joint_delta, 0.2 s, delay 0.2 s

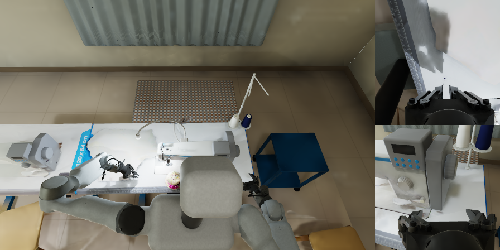R joints 43 -61 -107 137 40 -21 -17, 286 -334 177, 76 21 -62, 26 -96 -1, 89. L joints 147 16 -74 -90 152 14 -48, 335 327 49, -5 -49 -87, 100 -9 -1, 15. Camera -116 31 1414, 53 -3 -85, -2 -100 2

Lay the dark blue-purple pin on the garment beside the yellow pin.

L489560541534511566503500
